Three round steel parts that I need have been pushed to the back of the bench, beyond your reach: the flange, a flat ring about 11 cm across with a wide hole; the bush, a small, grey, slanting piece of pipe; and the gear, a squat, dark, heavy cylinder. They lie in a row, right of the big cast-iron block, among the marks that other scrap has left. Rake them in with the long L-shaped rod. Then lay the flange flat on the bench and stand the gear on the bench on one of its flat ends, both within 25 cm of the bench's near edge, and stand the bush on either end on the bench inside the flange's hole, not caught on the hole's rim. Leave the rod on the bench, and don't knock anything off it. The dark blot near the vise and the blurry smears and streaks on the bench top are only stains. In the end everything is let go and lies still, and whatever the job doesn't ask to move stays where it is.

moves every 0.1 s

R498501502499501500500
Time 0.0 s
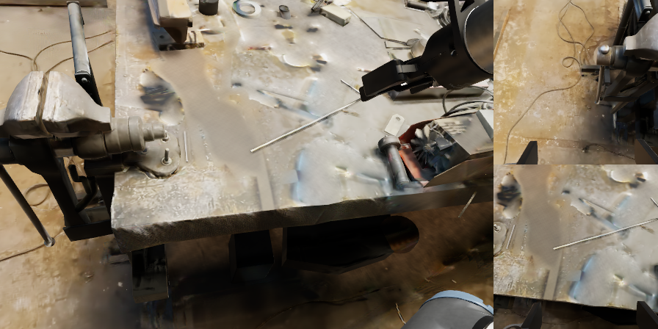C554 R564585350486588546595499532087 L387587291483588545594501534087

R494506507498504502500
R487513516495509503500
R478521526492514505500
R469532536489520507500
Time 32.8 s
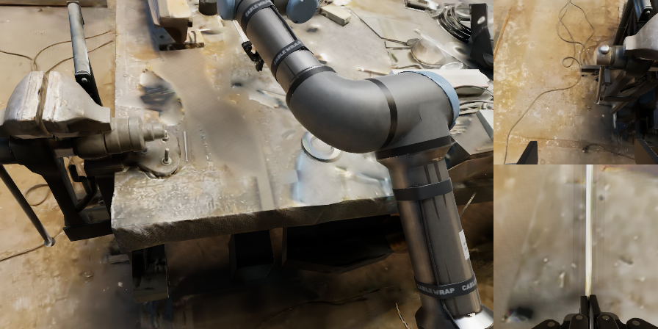C554 R532672464502600497594500534006 L387587291483588545594501534087

R502510485496500499494
R501506485
R501503482
R501499481
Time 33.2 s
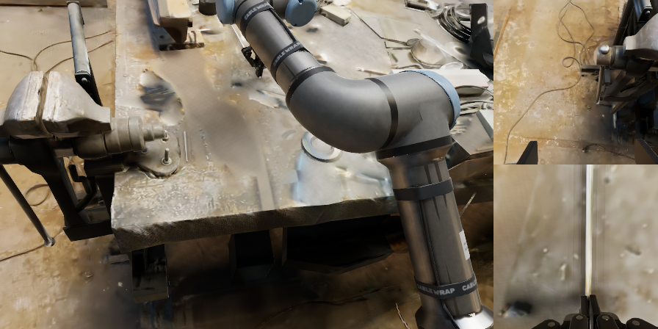C554 R533674461502600494594500534005 L387587291483588545594501534087

R501498482
R502498480
R504498479
R505498478
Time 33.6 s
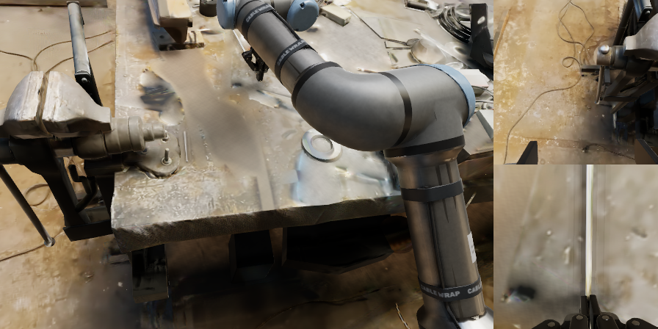C554 R533674456502600494594500534005 L387587291483588545594501534087

R506498477
R506498477
R507499476
R505499481
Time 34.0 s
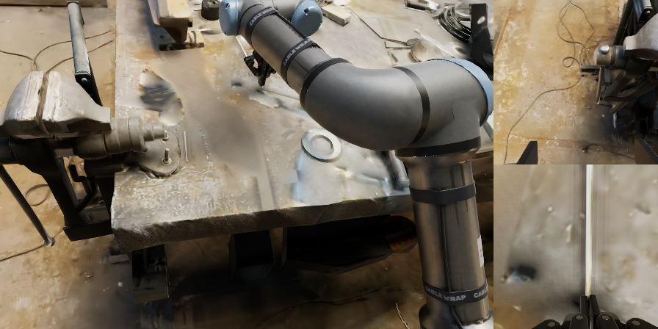C554 R535674451502600494594500534005 L387587291483588545594501534087

R506499481
R506498481
R507498479
R508498478
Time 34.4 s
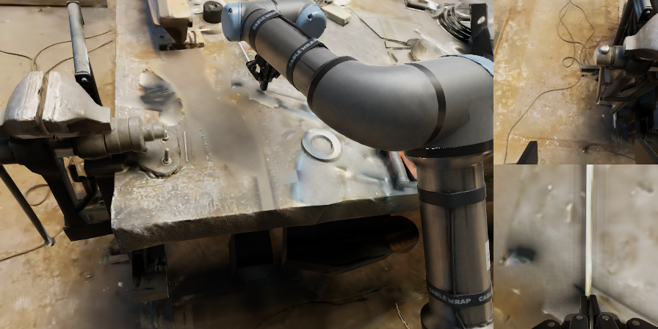C554 R536674446502600494594500534005 L387587291483588545594501534087

R508498477
R508499477
R508499477
R508499477
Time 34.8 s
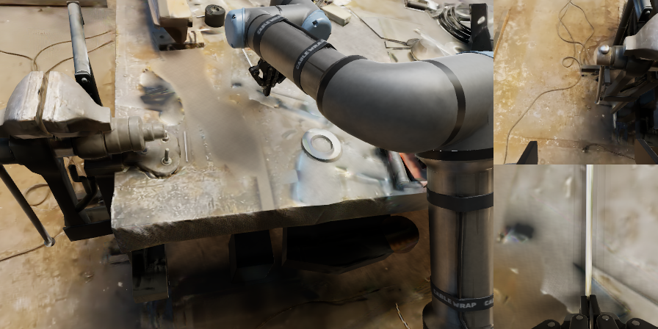C554 R538674441502600494594500534005 L387587291483588545594501534087

R508499477
R508499477
R508498477
R508498476
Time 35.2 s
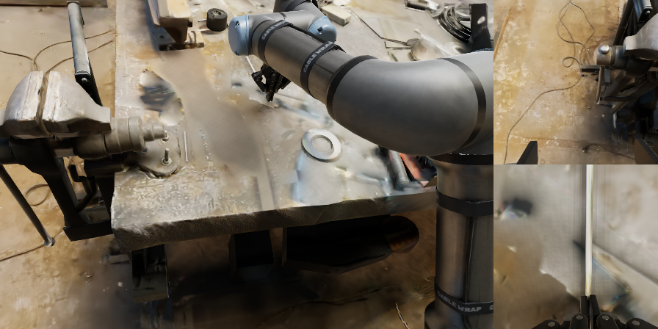C554 R540674435502600494594500534005 L387587291483588545594501534087

R508498476
R508499476
R508499476
R508499477
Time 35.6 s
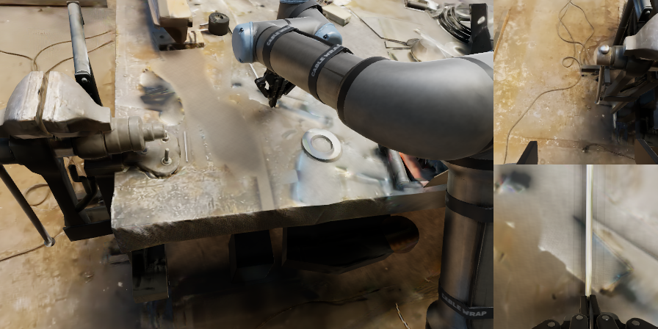C554 R542674429502600494594500534005 L387587291483588545594501534087

R508499477
R508499477
R508499477
R508499477
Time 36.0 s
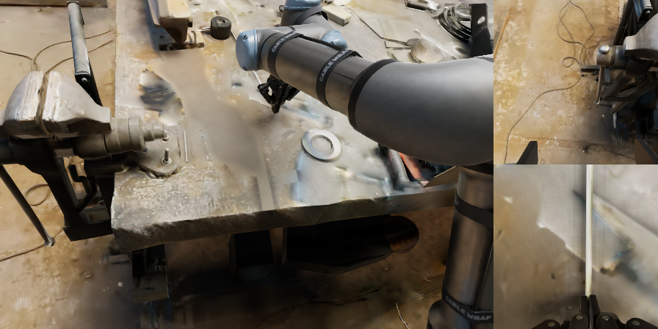C554 R544674424502600494594500534005 L387587291483588545594501534087

R508499477
R508499477
R509499476
R508499477
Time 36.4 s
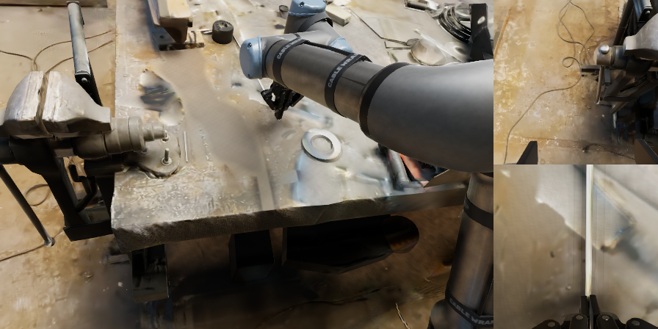C554 R546674418502600494594500534005 L387587291483588545594501534087

R508499477
R508499477
R508499477
R508499477
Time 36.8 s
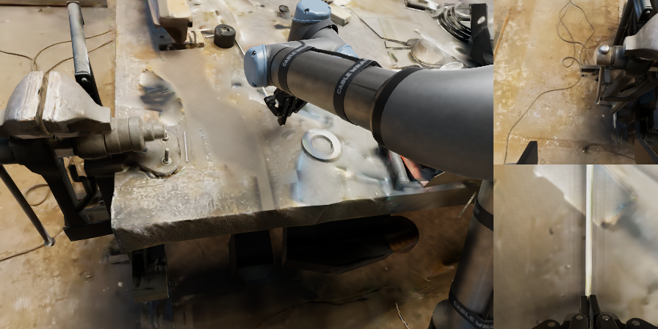C554 R549674413502600494594500534005 L387587291483588545594501534087

R508499476
R508499476
R508499476
R508499477
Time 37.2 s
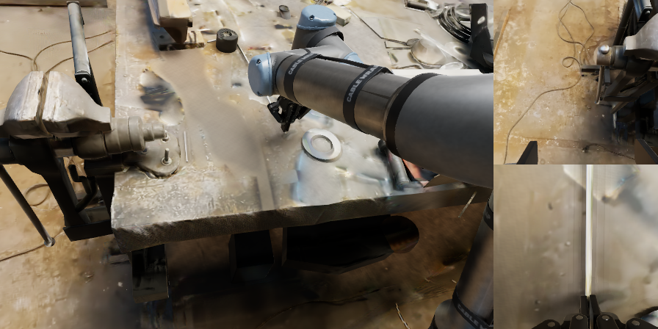C554 R551674407502600494594500534005 L387587291483588545594501534087

R508499477
R508499477
R508499477
R508499477
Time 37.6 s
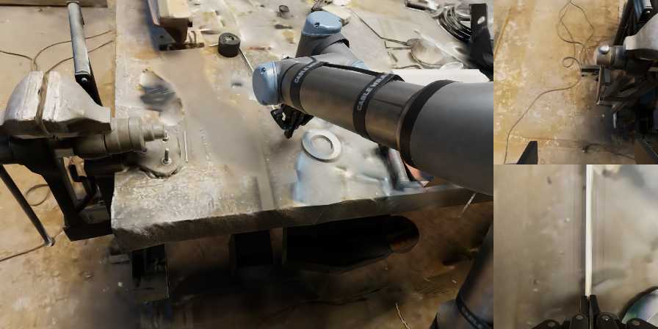C554 R553674402502600494594500534005 L387587291483588545594501534087

R509499477
R509499476
R509499476
R508499477
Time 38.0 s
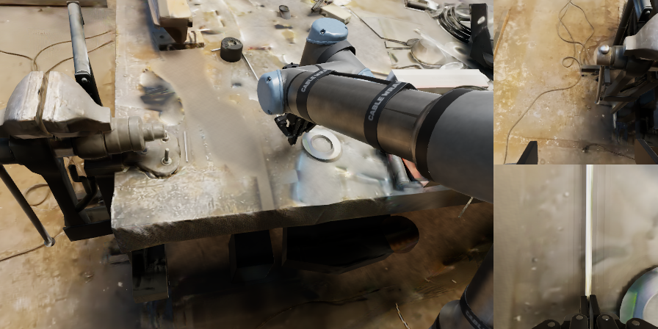C554 R555673396502600494594500534005 L387587291483588545594501534087

R508499477
R508499477
R508500477
R508500477
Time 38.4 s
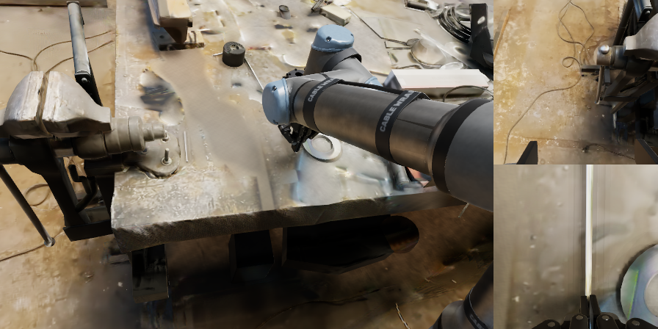C554 R557673391502600494594500534005 L387587291483588545594501534087

R508500477
R508499476
R508499476
R508499477
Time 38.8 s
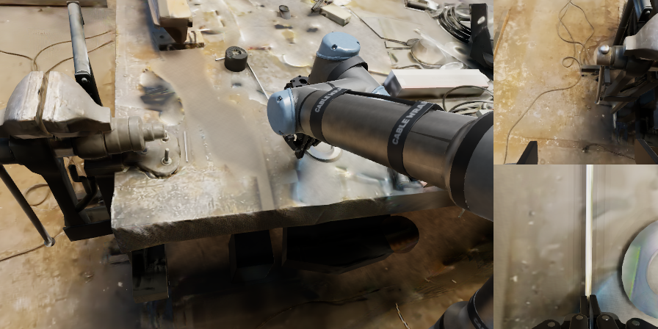C554 R559673385502600494594500534005 L387587291483588545594501534087

R508499477
R508500477
R508500477
R508500476
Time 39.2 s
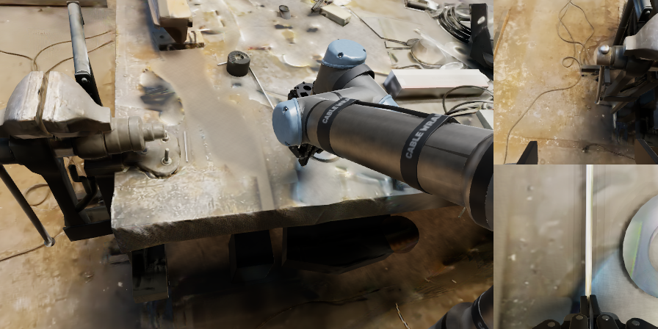C554 R561673380502600494594500534005 L387587291483588545594501534087

R508500476
R508499476
R509499476
R508499477
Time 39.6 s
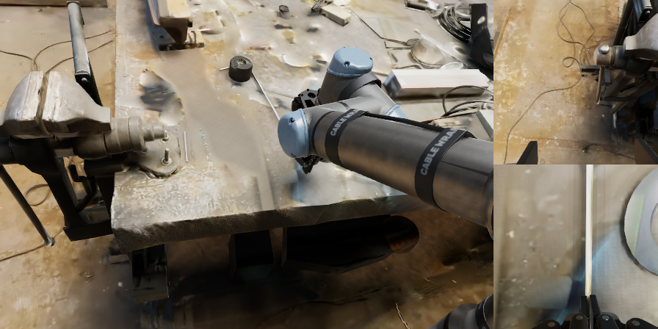C554 R563673374502600494594500534005 L387587291483588545594501534087

R508500477
R508500477
R508500477
R508500477
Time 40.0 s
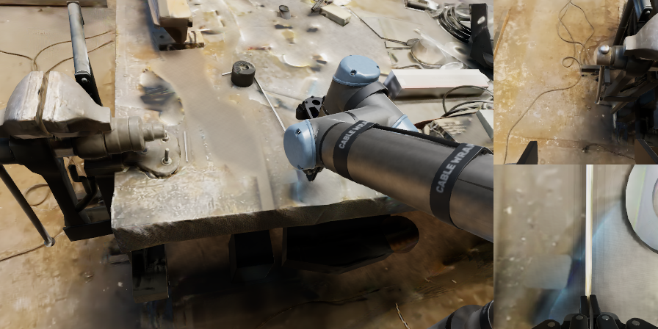C554 R565673369502600494594500534005 L387587291483588545594501534087

R508500477
R508500476
R509500476
R508500477
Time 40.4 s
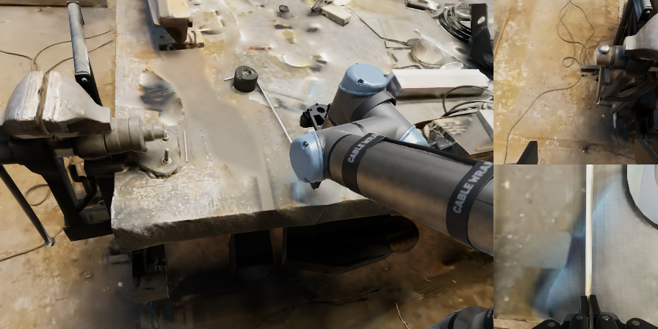C554 R567673363502600494594500534005 L387587291483588545594501534087

R508500477
R508500477
R508499477
R508499476
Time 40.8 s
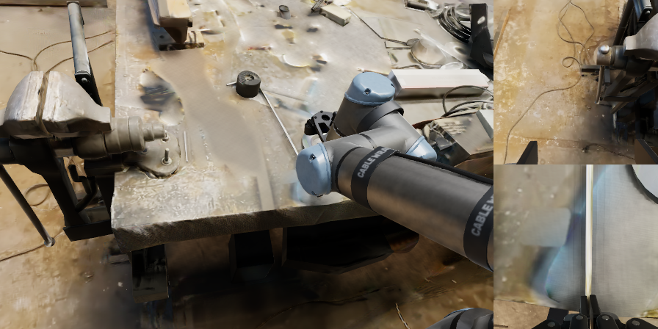C554 R569673358502600494594500534005 L387587291483588545594501534087

R509500476
R509500476
R509500476
R508500477
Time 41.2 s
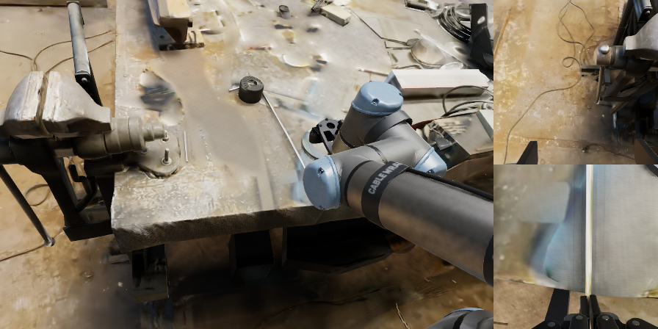C554 R571673352502600494594500534005 L387587291483588545594501534087

R508500477
R508500477
R508500476
R508500476
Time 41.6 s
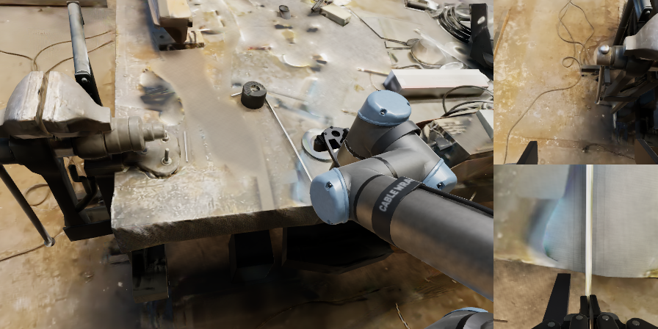C554 R573673347502600494594500534005 L387587291483588545594501534087

R508500476
R509500476
R509500476
R509500476
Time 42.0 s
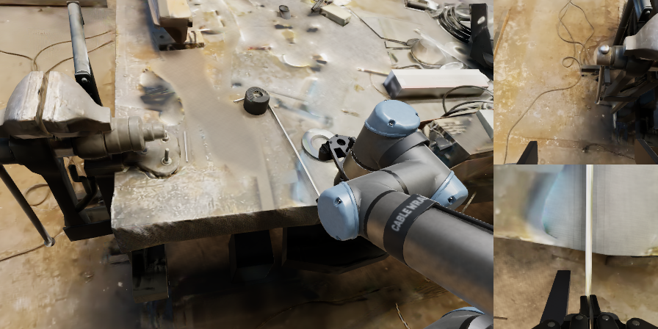C554 R575673341502600494594500534005 L387587291483588545594501534087

R508500476
R508500476
R508501476
R508501476
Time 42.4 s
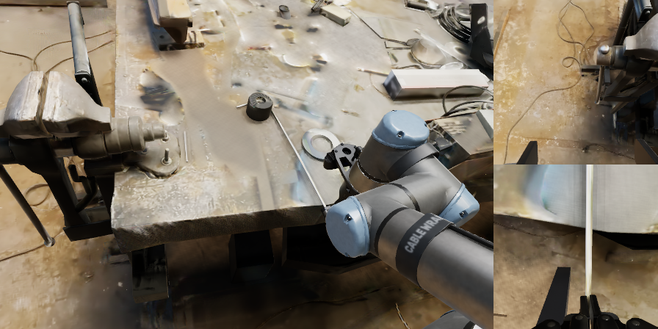C554 R577673335502600494594500534005 L387587291483588545594501534087

R508501476
R509500476
R509500476
R508500477
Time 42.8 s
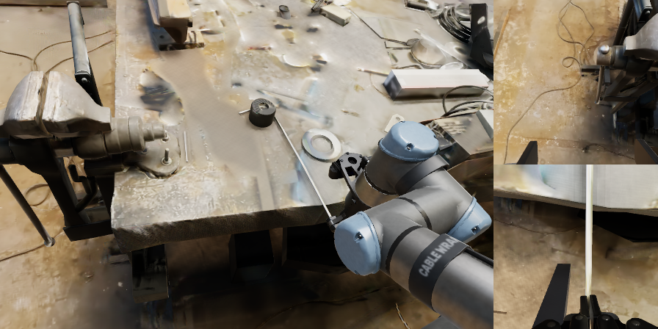C554 R579673330502600494594500534005 L387587291483588545594501534087

R508500477
R508500477
R508501476
R509501476
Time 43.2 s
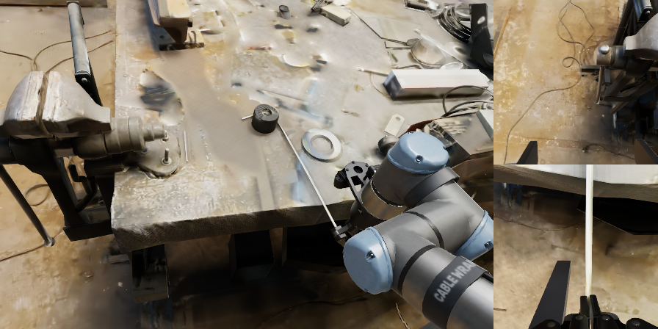C554 R581673325502600494594500534005 L387587291483588545594501534087

R509501476
R509500476
R509500476
R508500476
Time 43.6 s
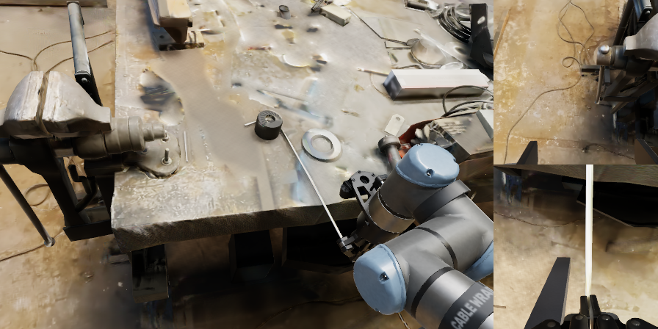C554 R583673319502600494594500534005 L387587291483588545594501534087

R508500476
R508501476
R508501476
R508501476
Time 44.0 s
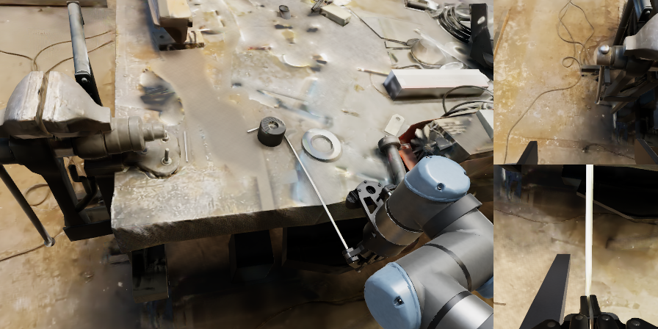C554 R585673313502600494594500534005 L387587291483588545594501534087

R508501476
R507500481
R507500483
R507500484
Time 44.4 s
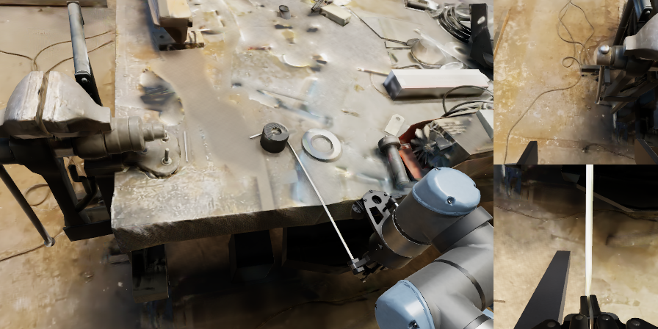C554 R587673309502600494594500534005 L387587291483588545594501534087

R507500494
R507501503
R506496510
R505491514501500500494
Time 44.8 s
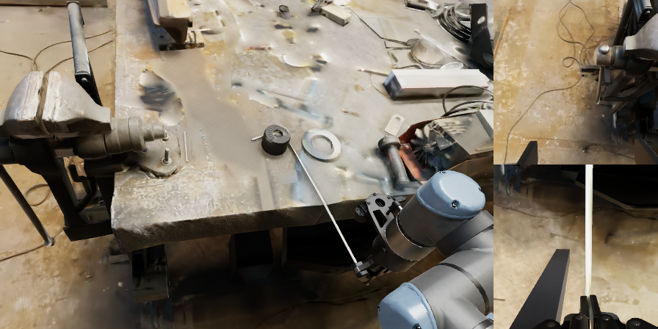C554 R589673308502600494594500534005 L387587291483588545594501534087

R503490513
R502485511
R501482509
R501481507502500500494
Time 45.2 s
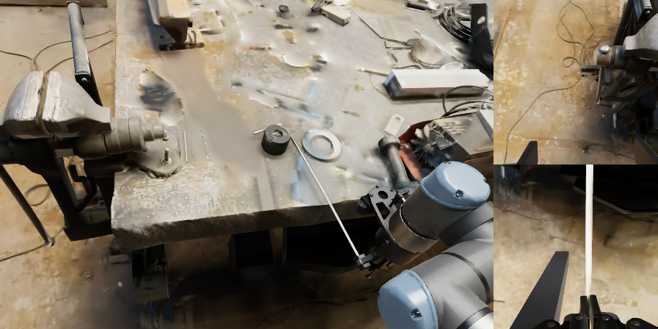C554 R589670311502600495594500534005 L387587291483588545594501534087

R501479506
R501478505
R501478505502500501494
R501477505
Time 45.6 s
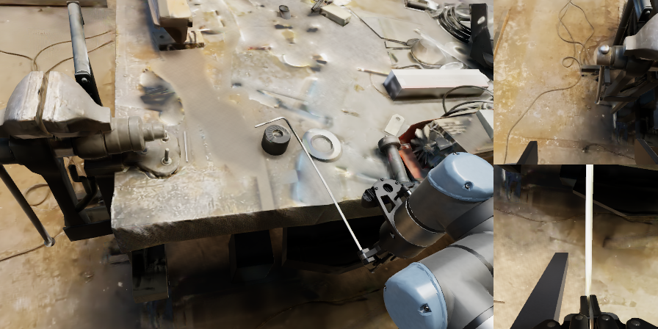C554 R589665312502600496594500535005 L387587291483588545594501534087

R500477505
R500478505
R500483503
R500489502
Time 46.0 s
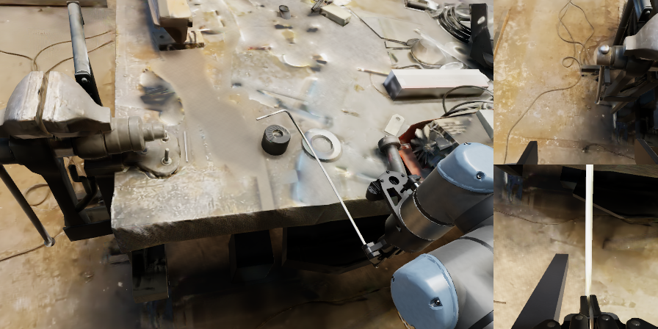C554 R589661313501600497594500535005 L387587291483588545594501534087

R500493502
R500496501
R500498501
hold
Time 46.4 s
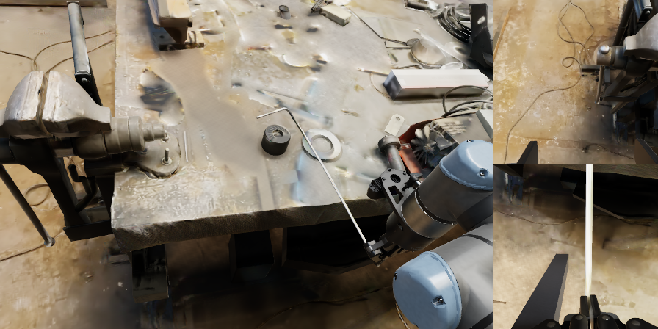C554 R589659313501600497594500535005 L387587291483588545594501534087

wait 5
R499498502
R497492508
R495483517501500500494
R491473530
R488463543501501500494
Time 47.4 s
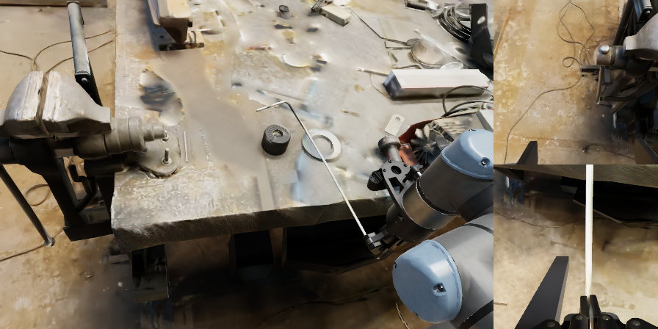C554 R588656317501600498594500534005 L387587291483588545594501534087

R485455558501502500494
R482449573501503500494
R480446588501503500494
R479446603501503501494
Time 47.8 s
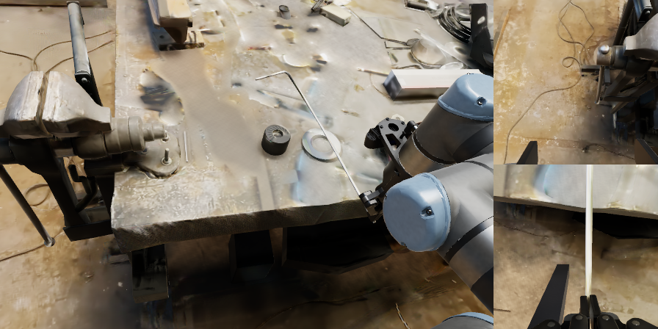C554 R584644333500600498595500533005 L387587291483588545594501534087

R478449617501504501494
R484463594501503500494
R484469603501503500494
R486476613501503500494
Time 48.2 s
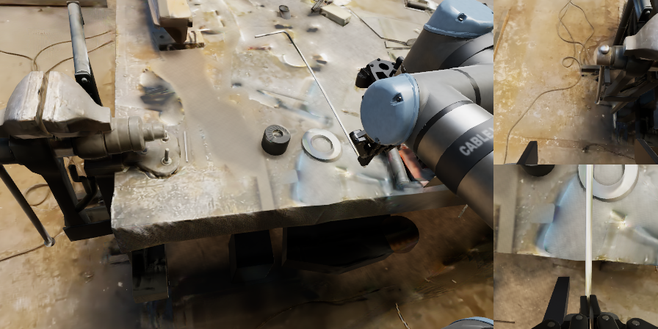C554 R578633357500600499595500530005 L387587291483588545594501534087

R488483630502503500494
R492489606
R494498615501503500494
R498508622501503500494
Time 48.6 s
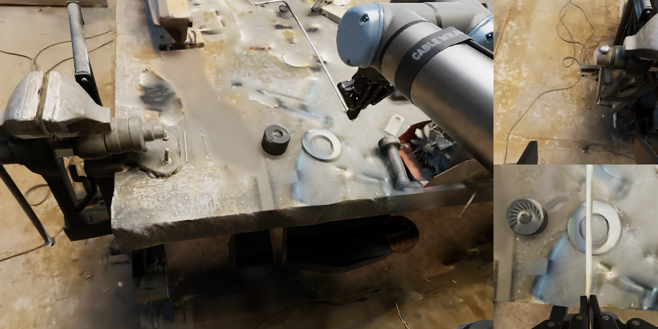C554 R575629385500600501596500528005 L387587291483588545594501534087

R502518634501504500494
R503518607501503500494
R507528610501503500494
R511538610501503500494
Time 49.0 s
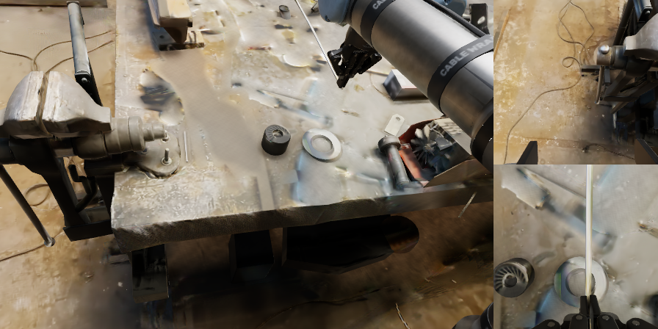C554 R575633414499600502597500525006 L387587291483588545594501534087

R516549616501503500494
R514542591
R517549589501503500494
R519554584
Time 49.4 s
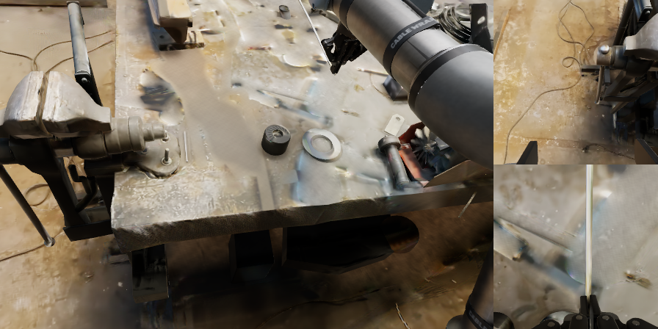C554 R578643438499600503597500523006 L387587291483588545594501534087

R522560583501503500494
R524564579
R525563570501503500494
R523558558
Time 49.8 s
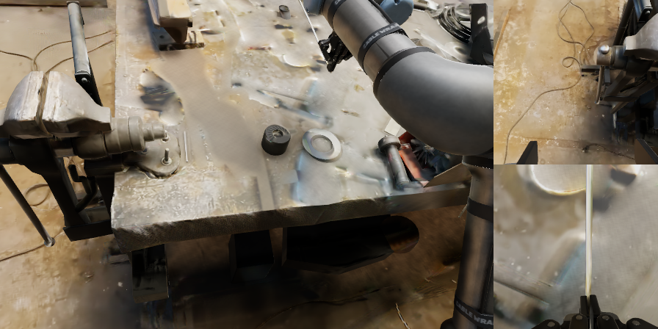C554 R583657457499600504598500521006 L387587291483588545594501534087

R519549545
R514537532
R509525520
R505515511
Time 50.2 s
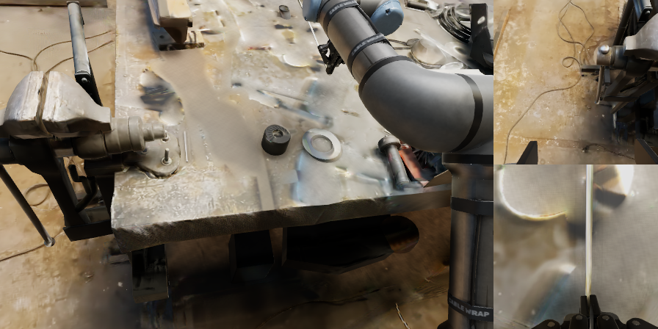C554 R587667466499600504598500519006 L387587291483588545594501534087

R503509505
R502505502
R501503500
hold
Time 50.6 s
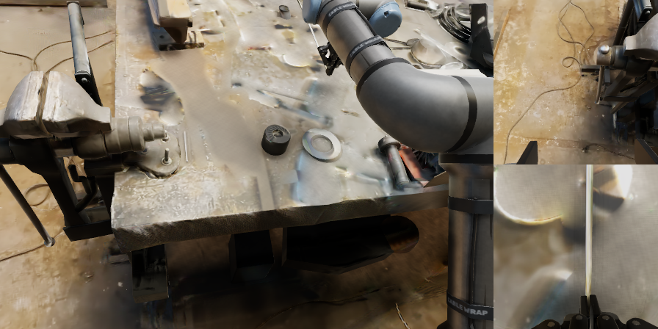C554 R587668467499600504598500519006 L387587291483588545594501534087

hold
hold
hold
hold
hold
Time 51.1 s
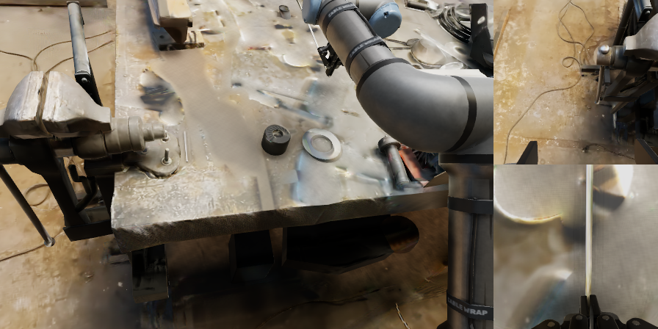C554 R587669467499600504598500519006 L387587291483588545594501534087

hold
R499498501
hold
hold
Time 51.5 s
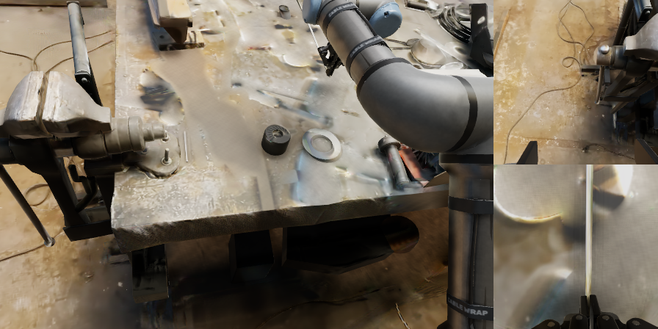C554 R587668467499600504598500519006 L387587291483588545594501534087

hold
R499502501499500500494
R500504500496500500494
R500509500493500499494
R500514499490500498494
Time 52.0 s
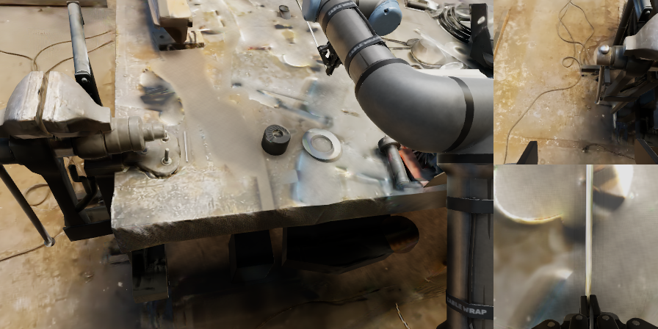C554 R587668467500600502598500519006 L387587291483588545594501534087

R500514496490500498494
R500513493490500498494
R499511488493500499494
R499508483495500499494
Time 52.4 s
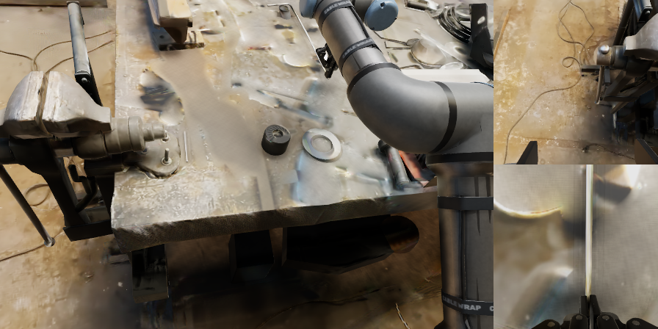C554 R587671466501600494598500519006 L387587291483588545594501534087

R499506483496500499494
R499504480
R499502479
R499502482
